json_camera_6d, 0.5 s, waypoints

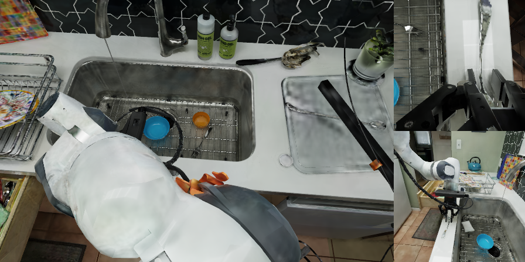R -167 108 793, 42 48 77, -13 87 -47, 27. Camera 1012, 0 -48 -88
{"arm": {"position": [-0.167, 0.108, 0.793], "rotation": [0.897, -0.100, -0.430, -0.127, 0.874, -0.469], "gripper": 0.027}}

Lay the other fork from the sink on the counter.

{"arm": {"position": [-0.120, 0.017, 0.788], "rotation": [0.762, 0.298, -0.575, -0.551, 0.764, -0.335], "gripper": 0.032}}
